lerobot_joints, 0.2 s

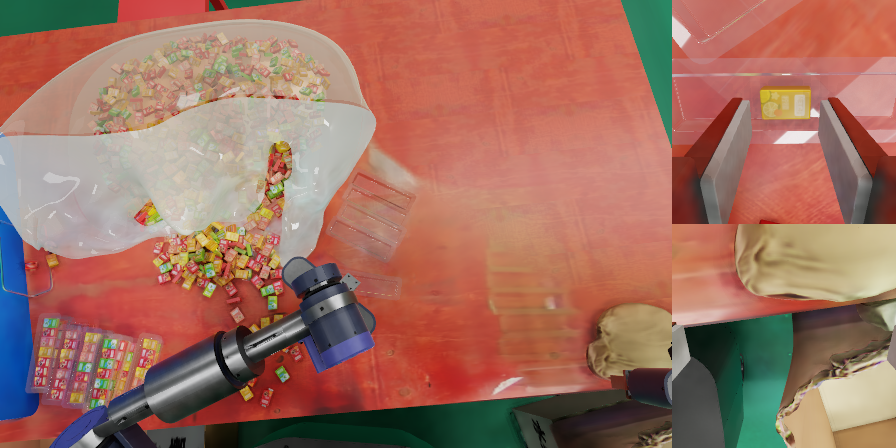R joints 117 -69 -68 -106 14 138 -4, 415 -468 107, 2 0 -100, 2 -100 0, 90. L joints 33 104 -44 -52 -32 101 -25, 504 20 36, 0 0 -100, -59 -81 0, 30. Camera 416 -41 853, 29 8 -95, 6 -100 -7
{"right_j1.pos": 117.4, "right_j2.pos": -69.0, "right_j3.pos": -68.2, "right_j4.pos": -106.3, "right_j5.pos": 14.0, "right_j6.pos": 138.2, "right_j7.pos": -4.2, "right_grip.pos": 100, "left_j1.pos": 32.6, "left_j2.pos": 104.3, "left_j3.pos": -44.3, "left_j4.pos": -52.4, "left_j5.pos": -32.4, "left_j6.pos": 101.0, "left_j7.pos": -25.3, "left_grip.pos": 33}

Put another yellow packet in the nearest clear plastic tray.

{"right_j1.pos": 117.1, "right_j2.pos": -69.2, "right_j3.pos": -68.3, "right_j4.pos": -106.4, "right_j5.pos": 14.0, "right_j6.pos": 138.0, "right_j7.pos": -4.2, "right_grip.pos": 100, "left_j1.pos": 33.3, "left_j2.pos": 101.7, "left_j3.pos": -44.2, "left_j4.pos": -58.0, "left_j5.pos": -33.8, "left_j6.pos": 104.2, "left_j7.pos": -32.5, "left_grip.pos": 34}
